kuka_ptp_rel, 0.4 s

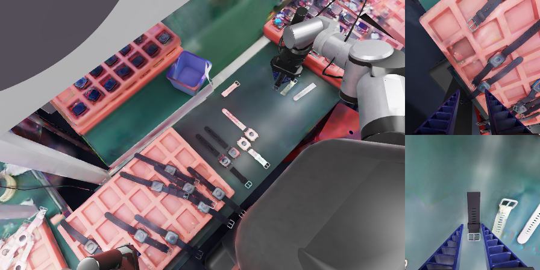R joints -43 -68 52 -39 -93 61 -39, 333 -584 23, 4 -11 -99, -96 -28 -1, 31. L joints -16 66 -12 -144 73 105 -32, 207 249 167, 0 0 -100, 87 -49 -1, 44. Camera 176 39 862, 24 -23 -94, -70 -71 0

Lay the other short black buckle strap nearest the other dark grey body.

R: PTP_REL {A1 -1.09, A2 2.84, A3 -0.18, A4 5.52, A5 -0.24, A6 -0.16, A7 -3.00}
R: GRIP(0.0)
L: GRIP(43.6)
